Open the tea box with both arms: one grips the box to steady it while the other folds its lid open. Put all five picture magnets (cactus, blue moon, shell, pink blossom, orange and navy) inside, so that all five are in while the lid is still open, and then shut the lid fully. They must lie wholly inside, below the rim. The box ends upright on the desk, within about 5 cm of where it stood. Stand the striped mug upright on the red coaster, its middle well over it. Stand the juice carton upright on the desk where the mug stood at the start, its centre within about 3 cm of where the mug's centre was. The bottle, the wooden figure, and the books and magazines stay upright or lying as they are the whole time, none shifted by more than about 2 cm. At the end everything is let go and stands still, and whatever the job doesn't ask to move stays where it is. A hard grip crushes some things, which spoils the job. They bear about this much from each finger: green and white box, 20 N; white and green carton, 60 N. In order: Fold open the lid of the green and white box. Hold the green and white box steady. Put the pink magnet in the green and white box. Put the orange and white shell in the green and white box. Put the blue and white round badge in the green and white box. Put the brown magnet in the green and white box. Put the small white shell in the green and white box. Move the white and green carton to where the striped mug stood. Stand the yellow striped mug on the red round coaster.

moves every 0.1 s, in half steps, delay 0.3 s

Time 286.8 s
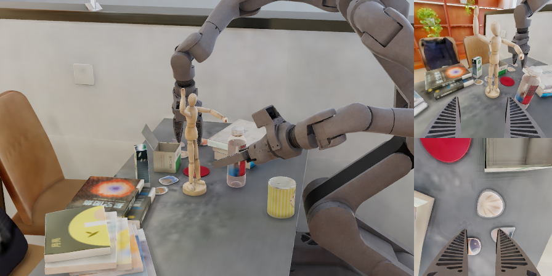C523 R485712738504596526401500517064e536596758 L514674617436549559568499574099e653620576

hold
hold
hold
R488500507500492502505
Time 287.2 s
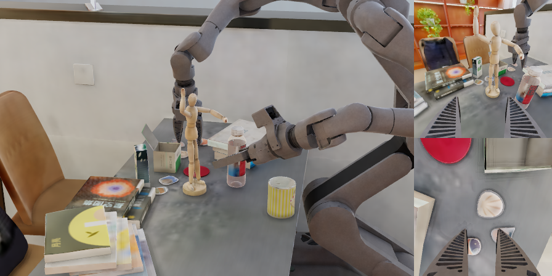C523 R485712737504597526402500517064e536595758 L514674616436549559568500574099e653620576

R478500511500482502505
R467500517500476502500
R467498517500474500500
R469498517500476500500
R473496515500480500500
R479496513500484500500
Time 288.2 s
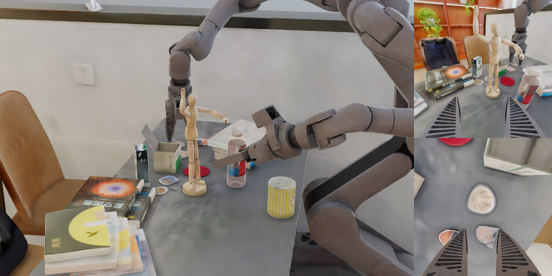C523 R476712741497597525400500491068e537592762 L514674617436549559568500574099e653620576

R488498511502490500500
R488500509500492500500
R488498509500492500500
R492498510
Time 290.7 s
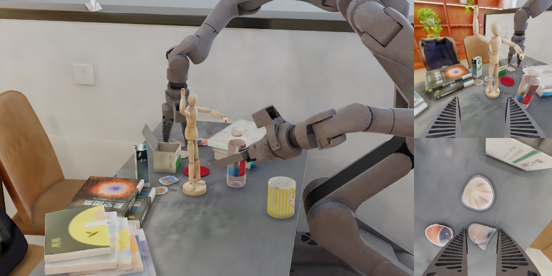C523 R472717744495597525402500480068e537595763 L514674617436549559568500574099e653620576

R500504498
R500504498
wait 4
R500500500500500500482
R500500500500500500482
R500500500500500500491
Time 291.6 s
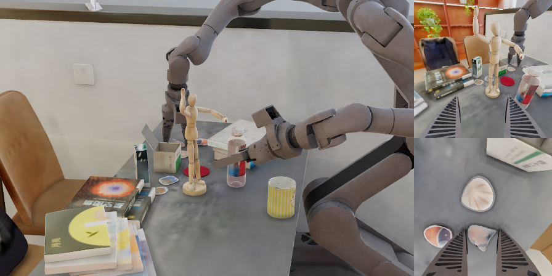C523 R472718744494597525402500480068e537595763 L514674616436549559568500574099e653620576

R500500500500500500492
R500500500500500500492
R500500500500500500492
R500468498498506504490
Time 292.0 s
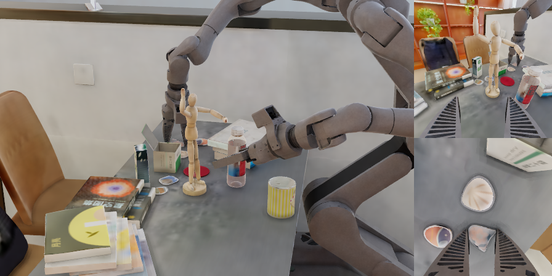C523 R472718744494597525402500480058e537594763 L514674616436549559568500574099e653620576

R500436496496512508490
R495416488493524514490
R495418484489530519490
R499430484487534519490
R501440486485534517490
R503446484483532515490
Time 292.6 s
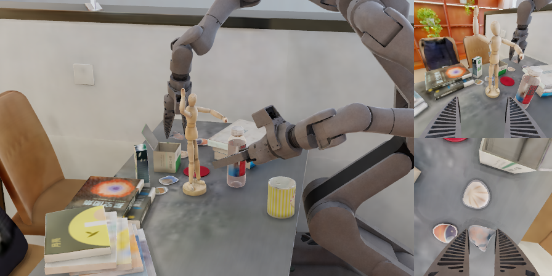C523 R473708742491597523401493490058e538588767 L514674616436549559568500574099e653620576

R505446482481532513490
R509446478481532513490
R513452475478532511490
R519452469478530511490
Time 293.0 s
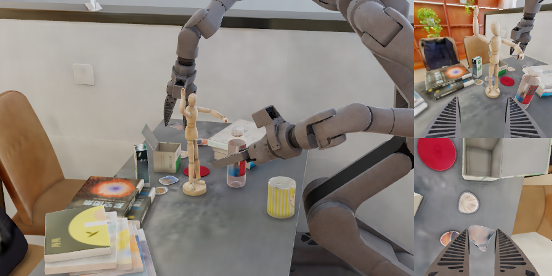C523 R472696737483598514403481513058e540585775 L514674616436549559568500574099e653620576

R519452467480530511490
R522458463486530511490
R514454457493532514490
R502450454495536518490
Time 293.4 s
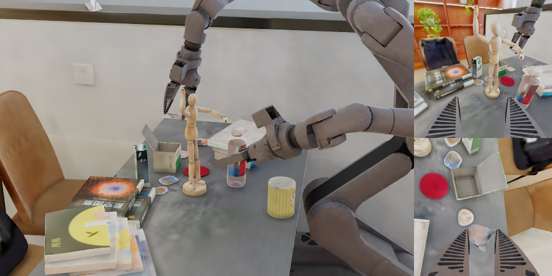C523 R473684729474597503410475537058e543588780 L514674616436549559568500574099e653620576

R500448450497542520490e487446477
R496452450495546520490e489430476
R488452458495550520490e491428476
R480456463491546520490e493444482
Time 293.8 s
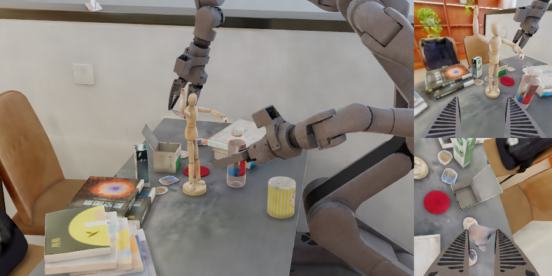C523 R476679722468595503420471553058e542587779 L514674616436549559568500574099e653620576

R480468463489536521490
R488480464487532517490
R492490464483530515490e501446488
R484484463481528519490
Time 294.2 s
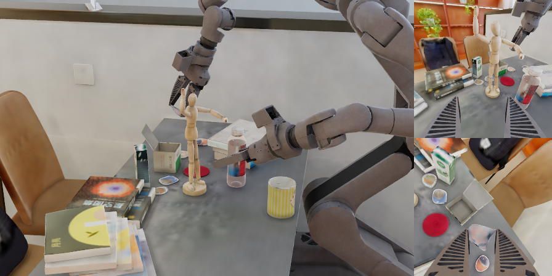C523 R475674715459590510445466576058e541578776 L514674616436549559568500574099e653620576

R484482459479524521490
R489494466479524521490e504472496
R489498468479522523490e502472490
R486496463477520525490
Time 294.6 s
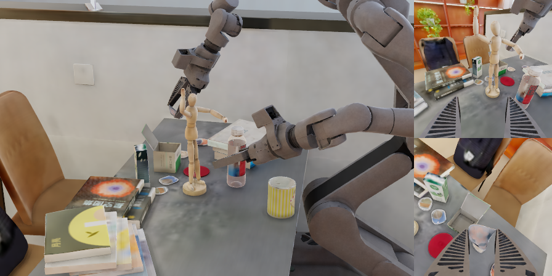C523 R472673709450586509466471589058e541572774 L514674616436549559568500574099e653620576

R486500465477518525490
R491512472479518525490e489496468
R493518474479516527490e484498451
R491520472481512531490
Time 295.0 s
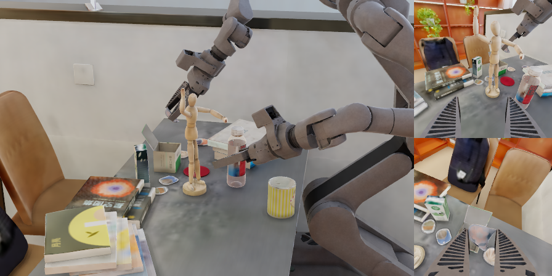C523 R469673703438578506485481597058e541569772 L514674616436549559568500574099e653620576

R493524474483508531490
R503524480491504518490e483510427
R507520484495502512490e489508436
R501514488497502512490
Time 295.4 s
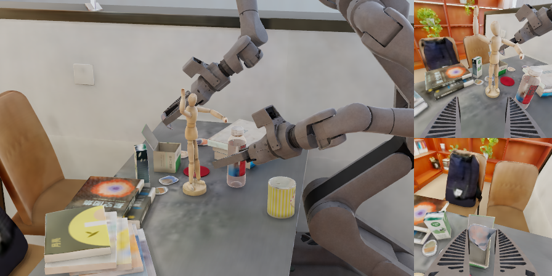C523 R466677700424564505500492600058e538571764 L514674616436549559568500574099e653620576

R502518492496502510490
R502518494496502508490
R502516496496502506490e498506454
R502512494498500506490e500502452
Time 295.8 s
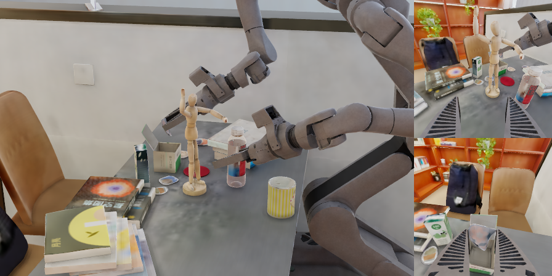C523 R466681699417556504503496600058e535574752 L514674616436549559568500574099e653620576

R500508490498500508490
R500508494496500506490
R504512498498500504490
R502506498e501500474
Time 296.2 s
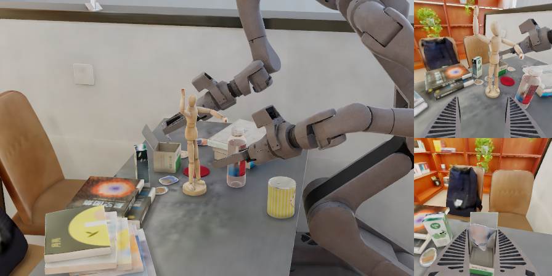C523 R466684698415552504504498600058e535577745 L514674616436549559568500574099e653620576

R502502498e501494480
R498496496
R498496500
R498496500
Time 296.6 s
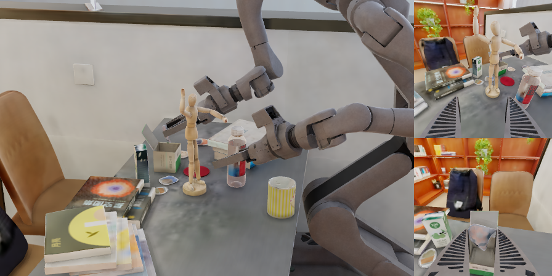C523 R467686698413550504505500600058e535579741 L514674616436549559568500574099e653620576

R498496500
hold
hold
hold
hold
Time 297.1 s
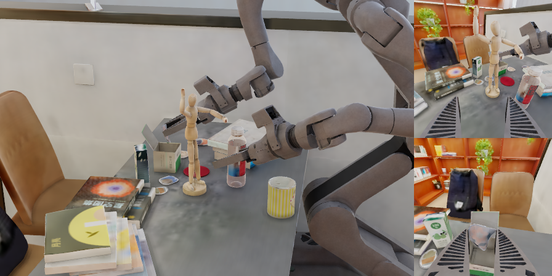C523 R467685698413550504504500600058e535579740 L514674616436549559568500574099e653620576

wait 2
R500520502
R498538502
R502546504
R506530500
R504524498
R502524496
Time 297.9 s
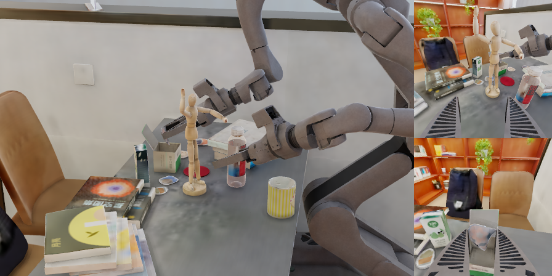C523 R466689699413549504505499600058e535581740 L514674616436549559568500574099e653620576

R504524496e501516486
R504522496e501512486
R502518498
R502516500
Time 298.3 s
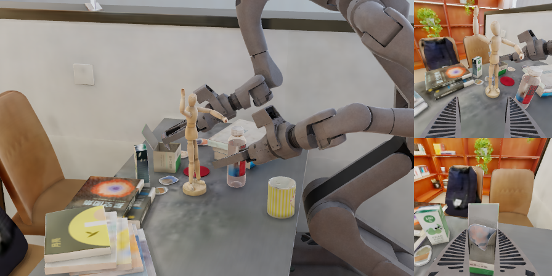C523 R466693699413550504505499600058e535586739 L514674616436549559568500574099e653620576

R504516502
R504518502
R502516502
R502510502
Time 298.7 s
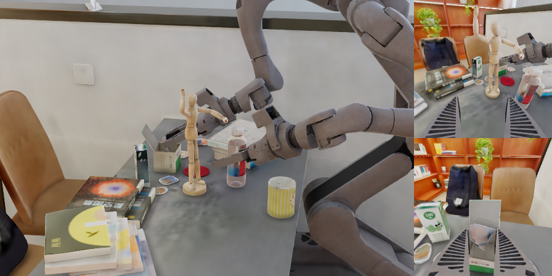C523 R466696698413549504504500600058e535587737 L514674616436549559568500574099e653620576

R502506502
R502506502
R502506502
R502506502
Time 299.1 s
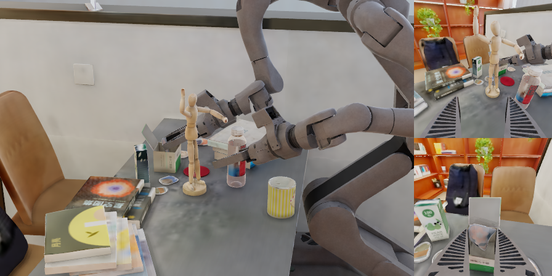C523 R466697698413549504504500600058e535589737 L514674616436549559568500574099e653620576

hold
hold
hold
hold
R500500500500500500514
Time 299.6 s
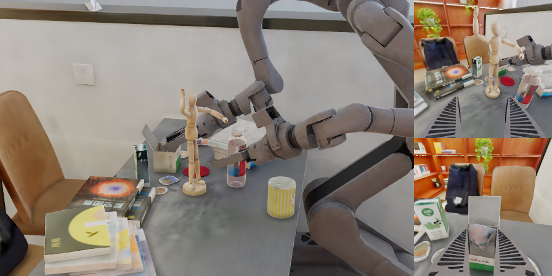C523 R466698699413550504504499600058e535589737 L514674616436549559568500574099e653620576

R500500500500500500507
hold
hold
hold
hold
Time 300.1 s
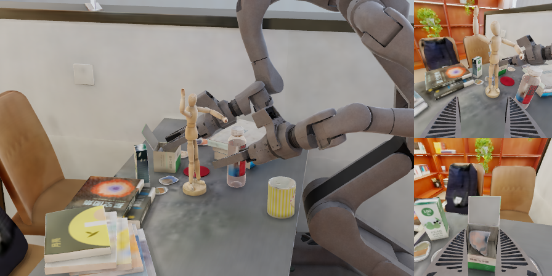C523 R466698699413550504504499600065e535589737 L514674616436549559568500574099e653620576

R504474508498500492500
R507448516495500482500
R508448542497504476500
R513466568499508472500
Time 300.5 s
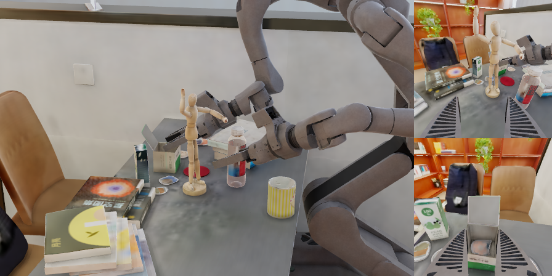C523 R467698699414551504504500600065e535588739 L514674616436549559568500574099e653620576

R513482558497506476500
R512488554497506478500
R521498561499508476500
R521498559499506476500
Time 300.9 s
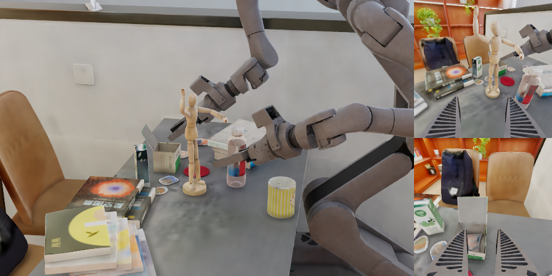C523 R471693707424565505506501600065e536573754 L514674616436549559568500574099e653620576

R522502557499504476500
R525506561501504476500
R525510567501506474500e535494577
R525512563501504474500e537508578
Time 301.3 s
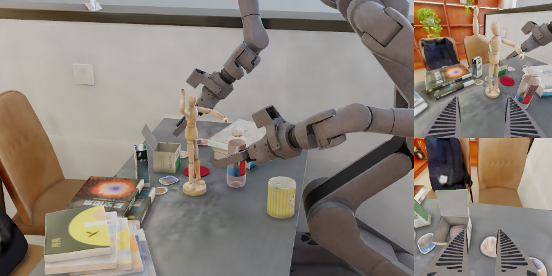C523 R475694719437577507510500599065e540566768 L514674616436549559568500574099e653620576

R525516563499504476500
R527518561499502476500
R527524561499502474500
R526524557499502474500e526526545
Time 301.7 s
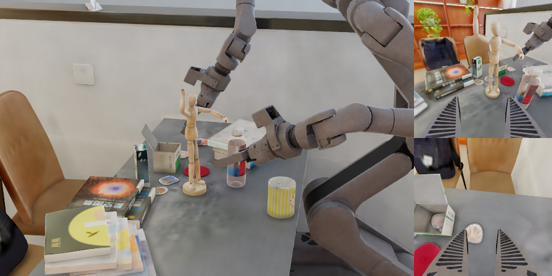C523 R482698732453588509513497599065e546564781 L514674616436549559568500574099e653620576

R524522551499502478500e524536543
R520520535497502484500
R513522523495500486500
R511524514493500488500
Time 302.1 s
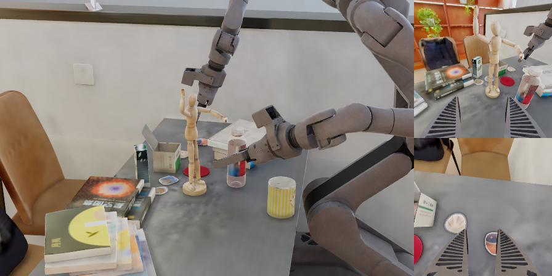C523 R488703743469595509514495599065e551565789 L514674616436549559568500574099e653620576

R513524515495500488500e507534518
R513522513496500490500e509536518
R511518512498500492500
R508514506498500494500
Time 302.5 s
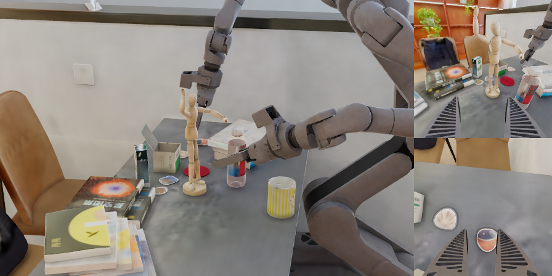C523 R490707748478597506514497599065e553570792 L514674616436549559568500574099e653620576

R502508500496498496500
R504508500496498496500e504522508
R504508504498500496500e504524510
R506510506500500494500
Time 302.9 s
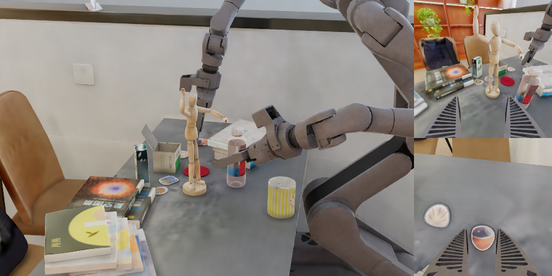C523 R492711751483598505514498599065e554574794 L514674616436549559568500574099e653620576

R502508506
hold
R502498494
R500498494
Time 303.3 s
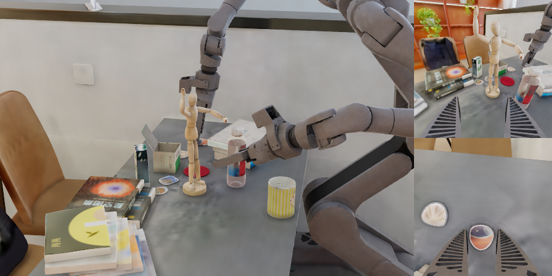C523 R492713752486599504514499599065e554577795 L514674616436549559568500574099e653620576

R500498494
R500496494
R500496494
R500498494e502506504
R500498496e504508504
R502502504
hold
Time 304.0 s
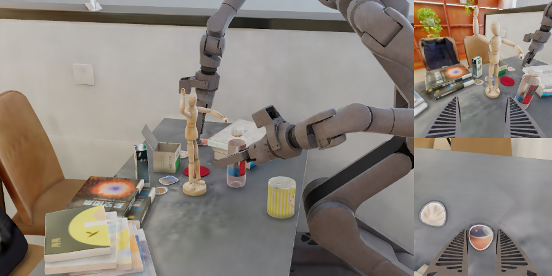C523 R492713752486599503514499599065e554578795 L514674616436549559568500574099e653620576

hold
hold
hold
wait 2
R500506500
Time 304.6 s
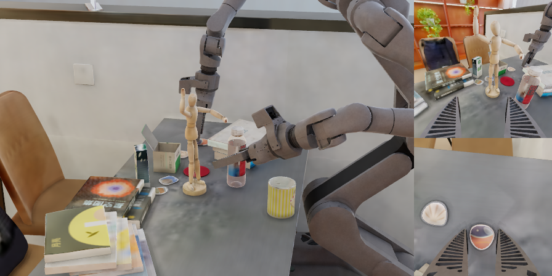C523 R493713752486599503513499599065e554579795 L514674616436549559568500574099e653620576

R502514500498498500500
R500512498
R502512498
R502512498500498500500
R502512498
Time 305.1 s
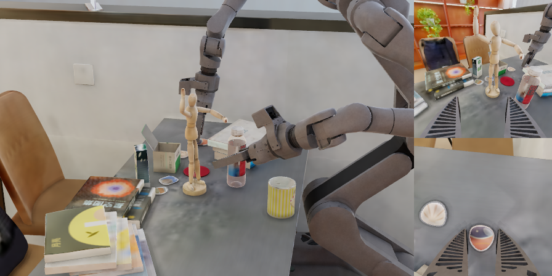C523 R492714752486599503513499599065e554579795 L514674616436549559568500574099e653620576

R500510498e502518504
R500510498500498500500e502520504
R504512500
R504510500
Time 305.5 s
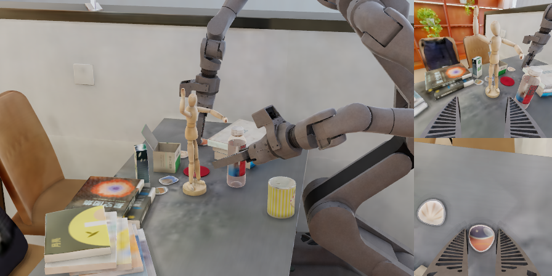C523 R493716752486599502511499599065e554581795 L514674616436549559568500574099e653620576

R500506500
R500504498
hold
R498500496
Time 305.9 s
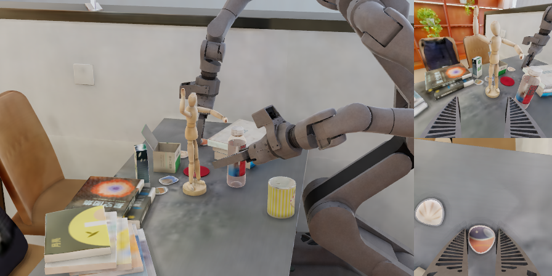C523 R493718752486599503511499599065e554583796 L514674616436549559568500574099e653620576

R498500496
R498500496
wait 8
R500500496498498500485
R500500496498498500485
R500500500500500500492
R500500500500500500492
R500500500500500500492
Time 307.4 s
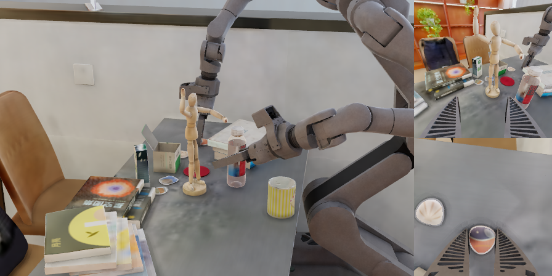C523 R493718752486599502510499599058e554583796 L514674616436549559568500574099e653620576

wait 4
R498466494504500504490
R493432488510500508490
R472418459511502520490
R453420430509500528490
R457438426505498526490
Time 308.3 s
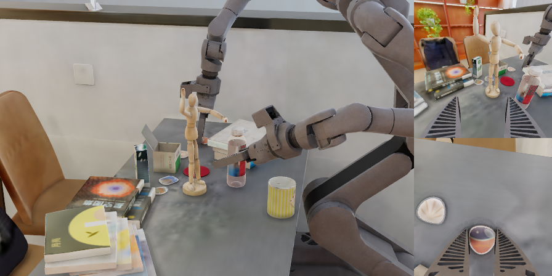C523 R494715751485599505510497599057e554582795 L514674616436549559568500574099e653620576

R463452434503498524490
R463460440503498522490
R478474461501500514490e481474471
R480480463501498512490e481472469
